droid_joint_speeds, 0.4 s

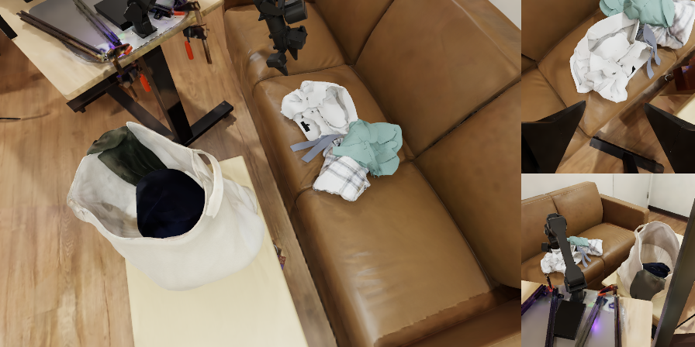R joints 37 139 90 -17 9 19, 429 295 250, 41 12 -90, 29 -96 0, 86. Camera 897 -395 995, -30 34 -89, 74 67 1

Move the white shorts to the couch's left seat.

[0.02, 0.09, 0.02, 0.07, 0.01, 0.01, 0.00]
